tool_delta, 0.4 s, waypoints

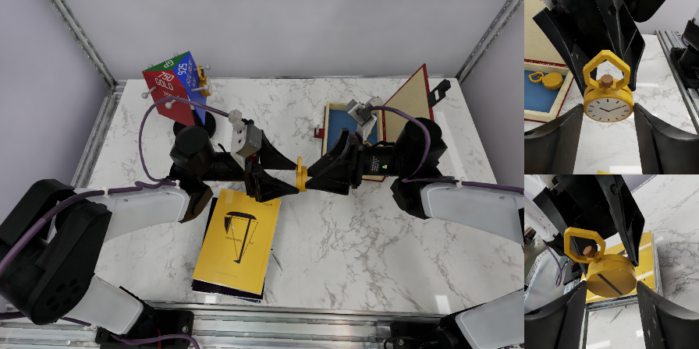R 71 513 280, -100 0 7, 6 60 80, 51. L 38 512 277, 100 -2 -5, -5 -8 -100, 51. Camera 704, -4 87 48, 100 5 0

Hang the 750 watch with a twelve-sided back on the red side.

R500500500500500500491 L500500500500500500487
